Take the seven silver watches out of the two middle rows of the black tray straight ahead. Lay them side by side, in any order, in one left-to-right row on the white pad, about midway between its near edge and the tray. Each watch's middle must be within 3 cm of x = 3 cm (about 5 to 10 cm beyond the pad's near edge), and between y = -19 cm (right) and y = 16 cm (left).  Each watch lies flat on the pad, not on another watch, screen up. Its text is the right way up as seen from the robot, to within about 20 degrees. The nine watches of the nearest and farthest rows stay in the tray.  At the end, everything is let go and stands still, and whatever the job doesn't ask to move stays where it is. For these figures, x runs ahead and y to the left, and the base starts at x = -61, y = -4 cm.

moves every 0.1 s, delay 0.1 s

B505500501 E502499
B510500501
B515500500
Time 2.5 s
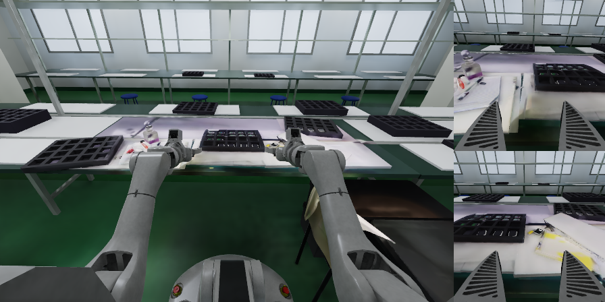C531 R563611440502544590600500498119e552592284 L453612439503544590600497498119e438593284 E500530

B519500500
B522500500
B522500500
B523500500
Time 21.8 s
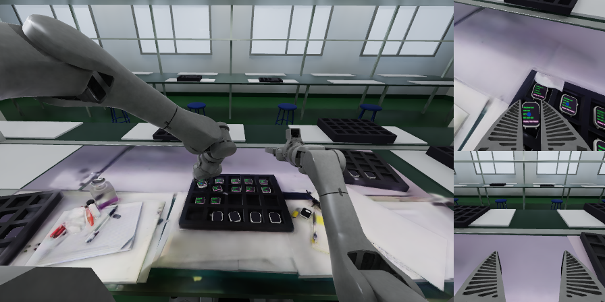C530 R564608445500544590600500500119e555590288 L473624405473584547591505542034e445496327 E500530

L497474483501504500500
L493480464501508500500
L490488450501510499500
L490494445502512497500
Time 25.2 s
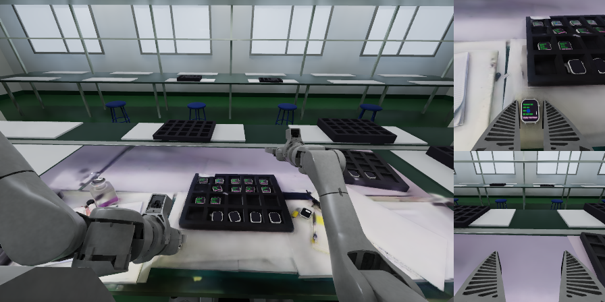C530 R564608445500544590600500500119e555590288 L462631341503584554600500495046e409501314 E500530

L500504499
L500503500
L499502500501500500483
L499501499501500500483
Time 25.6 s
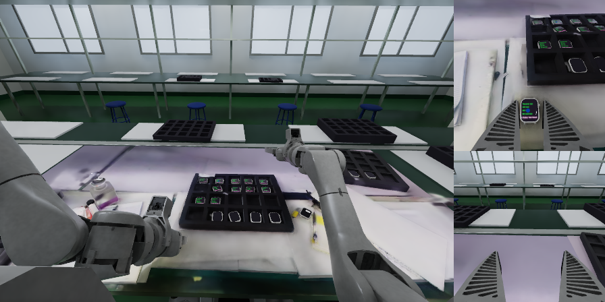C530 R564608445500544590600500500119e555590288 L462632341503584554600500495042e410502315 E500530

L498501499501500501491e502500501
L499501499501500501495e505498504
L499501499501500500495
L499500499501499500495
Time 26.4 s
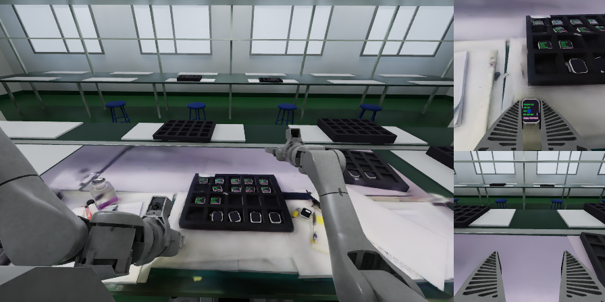C530 R564608445500544590600500500119e555590288 L462632341503584555600500495034e409502314 E500530

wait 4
L500496500500500500500
L500492500
L503486502500498500500
L504482505501495500500
L508489508502497499500
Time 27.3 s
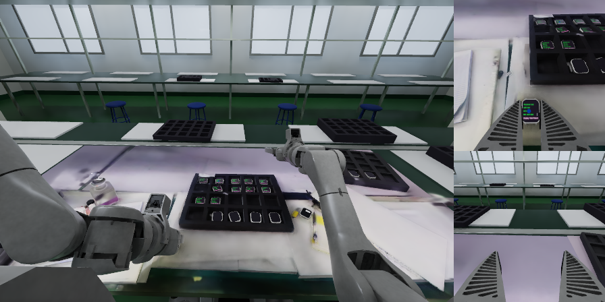C530 R564608445500544590600500500119e555590288 L461629341500585553600500500034e412499315 E500530

L509500507
L506506504
L503507503e515504509
L502506502e518503509
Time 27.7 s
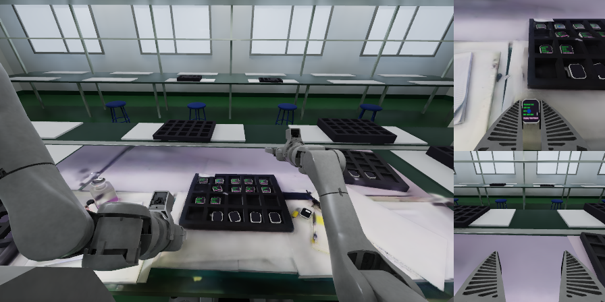C530 R564608445500544590600500500119e555590288 L462630342500584554600500501034e419498319 E500530

L503506502
L503504502
L503503502
L504502503e516500506
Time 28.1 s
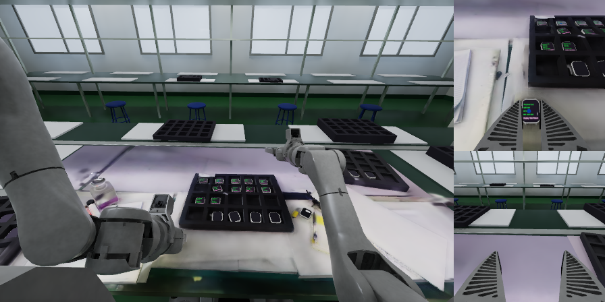C530 R564608445500544590600500500119e555590288 L462632342499584554600500501034e424499322 E500530

L504501503e515499506
L503500502
L503499502501501500514
L503499502500501500505
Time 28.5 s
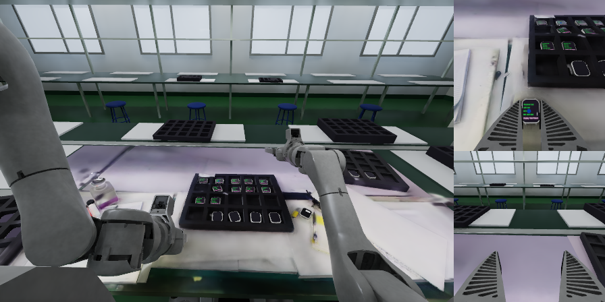C530 R564608445500544590600500500119e555590288 L463633342500584554600500500038e427499323 E500530

L503499502
L504499503
L502499502
L502500501
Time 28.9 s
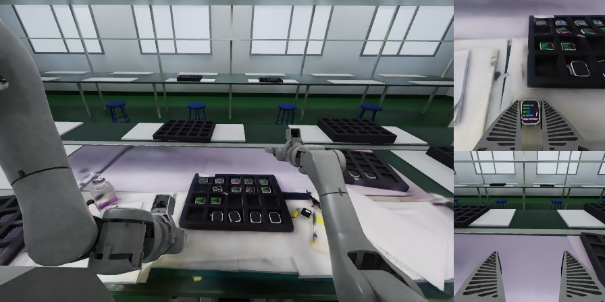C530 R564608445500544590600500500119e555590288 L463632342500584554600500500040e427498323 E500530

hold
hold
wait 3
L500488500
L499477500
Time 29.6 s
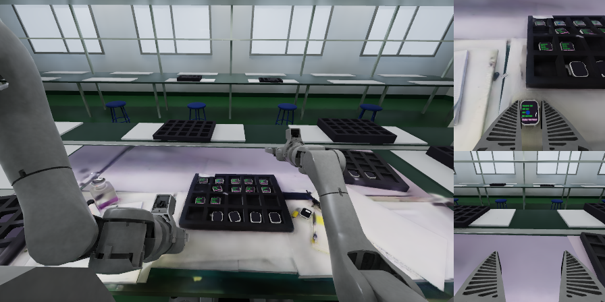C530 R564608445500544590600500500119e555590288 L463631342500584554600500499040e426494321 E500530

L502467513498499500500
L505463525495498500500e483435461
L514472547492498499500e486447464
L516487562490497499500
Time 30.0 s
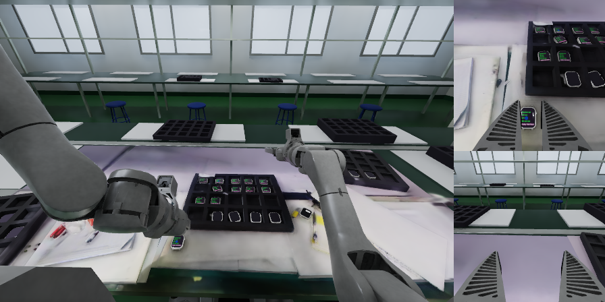C530 R564608445500544590600500500119e555590288 L466621351499589546600500502040e423480313 E500530

L514497565488497499500
L512503561486497500500
L510508553487497501500
L509513545488498501500e519532527
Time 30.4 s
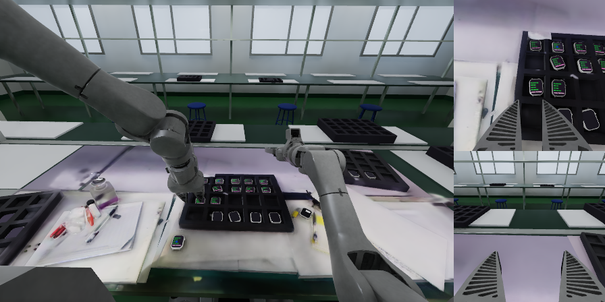C530 R564608445500544590600500500119e555590288 L472619376499595530600499507040e426478313 E500530

L505519524493499501500e506533521
L496527503496499501500
L496518496
L498506500
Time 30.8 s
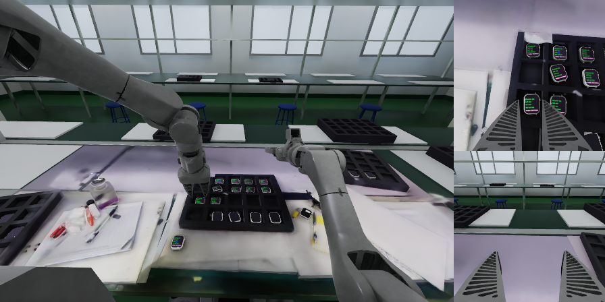C530 R564608445500544590600500500119e555590288 L474626382499597524600499507040e429485319 E500530

L499501501
L498501501
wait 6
L495499499505502499540
L491498499509505498540
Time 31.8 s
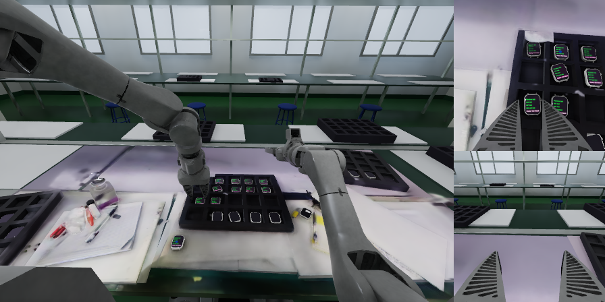C530 R564608445500544590600500500119e555590288 L473626382499596527600499506055e427486318 E500530

L487497498510506497540
L486497498509505497540
L490496499507503497535
L493496500506502498518
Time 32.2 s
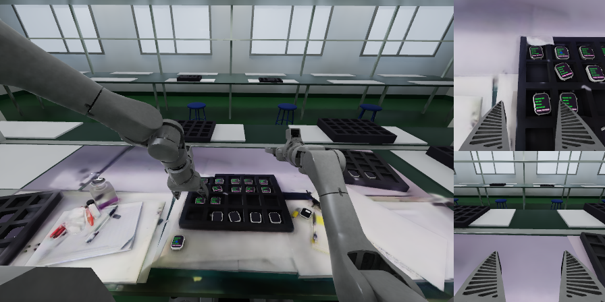C530 R564608445500544590600500500119e555590288 L468626381503593537600497498107e419485315 E500530

L494498500503501499506e485505493
L495499499e489504495
L493502498
L492503498
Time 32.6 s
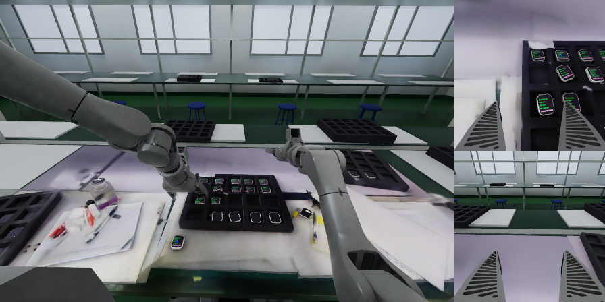C530 R564608445500544590600500500119e555590288 L465626381505591541600496497118e414486312 E500530

L494502498
L496501499
L498500499
hold
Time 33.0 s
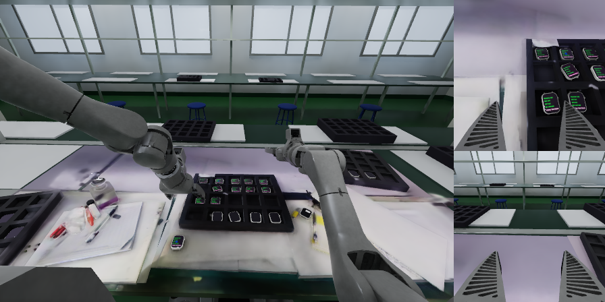C530 R564608445500544590600500500119e555590288 L463627381505591541600496497118e413487312 E500530

hold
hold
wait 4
L500504499
L500507499
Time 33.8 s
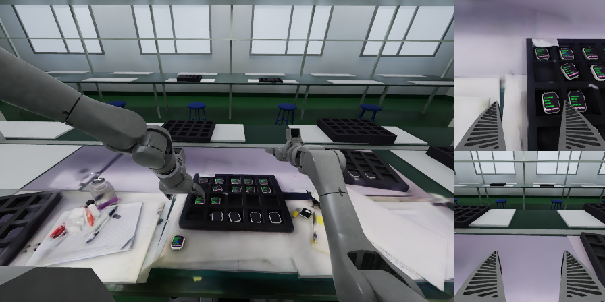C530 R564608445500544590600500500119e555590288 L463627381505591541600496496118e413487312 E500530

L501509500
L502509501
L502508502
L502507502
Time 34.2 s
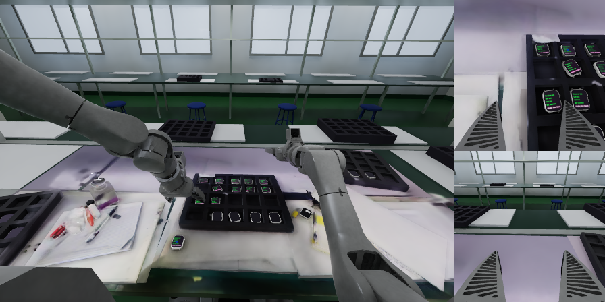C530 R564608445500544590600500500119e555590288 L463631380505591540600496496118e413489313 E500530

L502504503
L501502502
L501501503
L500501503
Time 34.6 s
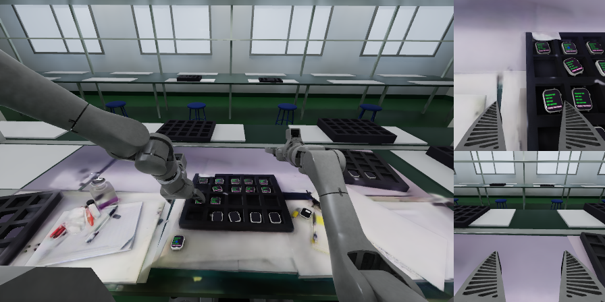C530 R564608445500544590600500500119e555590288 L463632380505591540600496496118e414490314 E500530

L499501502
L497500502
L495500502
L493500502
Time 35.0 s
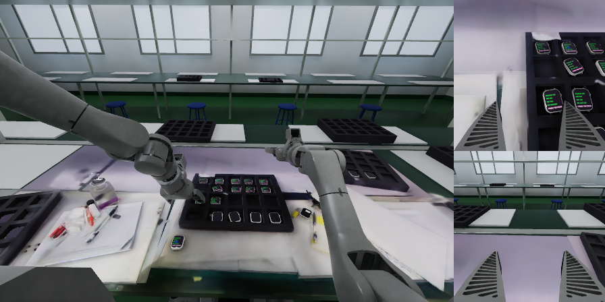C530 R564608445500544590600500500119e555590288 L463632380506591541600496496119e413490313 E500530

L493499502
L495499501
L497500501
hold
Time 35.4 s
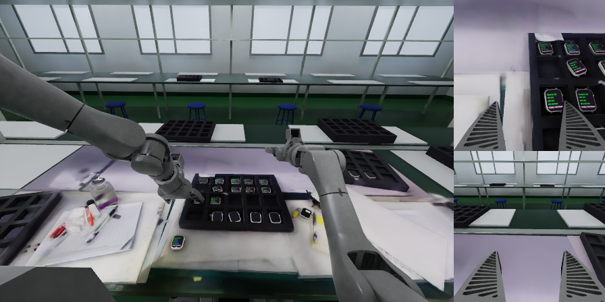C530 R564608445500544590600500500119e555590288 L461632381505591541600496496119e413489313 E500530

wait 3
L499499501
L500498501
L501492500
L501487500
L504484501499499500460
L508483502497499500460
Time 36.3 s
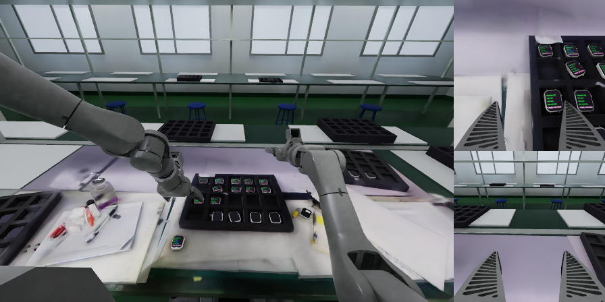C530 R564608445500544590600500500119e555590288 L462628381505591540600496497101e414487312 E500530

L514489504495499502460
L516496505493499503460
L516502503493499502467
L513503502494499502490e515505511
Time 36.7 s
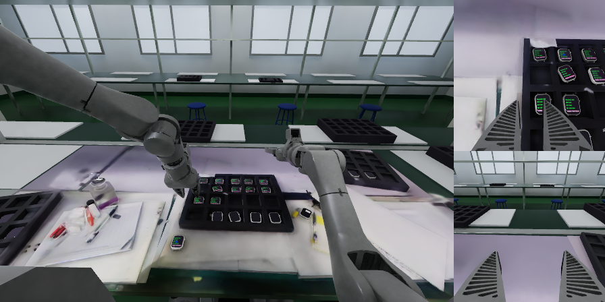C530 R564608445500544590600500500119e555590288 L467625383503594533600497499032e419485315 E500530

L510503501495499502500
L505504498497499501500
L505503499498500501500
L507501500497499500500
